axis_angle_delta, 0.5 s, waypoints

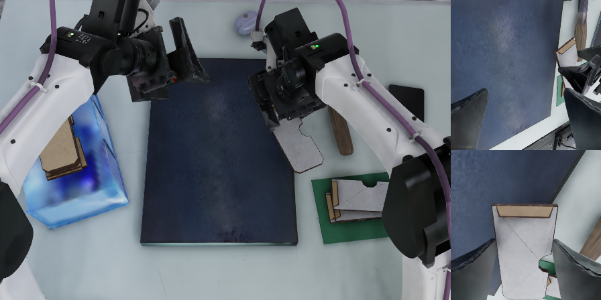R 399 -103 92, 26 15 -95, 43 -90 -3, 62. L 421 85 177, 42 -51 -75, 3 -82 57, 84. Camera -4 2 880, 39 1 -92, 2 -100 0

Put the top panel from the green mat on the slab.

right position: 4.4 4.4 -1.5; rotation: -0.06 -0.07 -1.00 23.8; gripper: 5.0
left position: 0.0 0.0 0.0; gripper: 8.4
